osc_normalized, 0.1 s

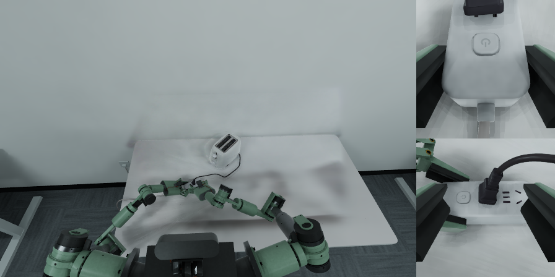R 478 -6 90, 67 34 -66, 43 -90 -2, 53. L 495 44 21, 33 -69 -64, -90 -43 -1, 49. Camera -129 -35 1272, 64 -4 -77, -5 -100 2

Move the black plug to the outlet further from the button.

[0.003, 0.007, -0.004, 0.000, 0.000, 0.000, -0.20, 0.000, 0.000, 0.000, 0.000, 0.000, 0.000, 0.01]
